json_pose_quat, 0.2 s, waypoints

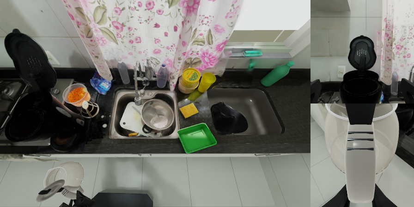R 416 53 116, 53 69 -50, 79 -61 0, 26. L 489 243 412, 94 2 35, 2 -100 0, 99. Base. Camera 547 -319 832, 45 1 -89, 2 -100 0
{"right": {"position": [0.416, 0.053, 0.116], "rotation": [0.221, -0.777, -0.380, -0.450], "gripper": 0.026}, "left": {"position": [0.489, 0.243, 0.412], "rotation": [0.007, -0.569, -0.005, -0.822], "gripper": 0.099}, "base": [0.000, 0.000, 0.000]}

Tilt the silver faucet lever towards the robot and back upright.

{"right": {"gripper": 0.000}, "left": {"position": [0.489, 0.243, 0.411]}, "base": [0.009, -0.005, -0.004]}
